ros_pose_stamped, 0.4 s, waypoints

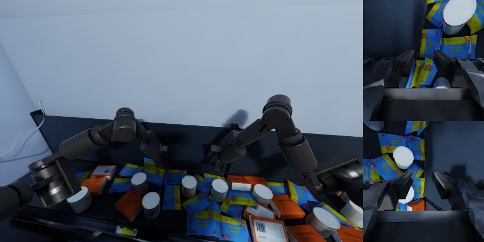R 543 -140 208, 42 32 -85, 91 -13 40, 45. L 596 80 157, 33 -31 -89, -94 -3 -33, 39. Base. Camera 107 -1 629, 90 -1 -44, 0 -100 1
right_pose: {position: {x: 0.5434, y: -0.1402, z: 0.2085}, orientation: {x: 0.700, y: 0.658, z: 0.275, w: 0.029}}
right_gripper: {position: 0.0446}
left_pose: {position: {x: 0.5961, y: 0.0798, z: 0.1569}, orientation: {x: -0.680, y: 0.696, z: -0.230, w: 0.009}}
left_gripper: {position: 0.0393}
base: {forward: 0.0000, left: 0.0000, turn_left: 0.000}

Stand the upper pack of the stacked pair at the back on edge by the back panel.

right_pose: {position: {x: 0.5433, y: -0.1401, z: 0.2089}, orientation: {x: 0.700, y: 0.661, z: 0.271, w: 0.027}}
right_gripper: {position: 0.0453}
left_pose: {position: {x: 0.5968, y: 0.0704, z: 0.1426}, orientation: {x: -0.699, y: 0.683, z: -0.210, w: 0.034}}
left_gripper: {position: 0.0398}
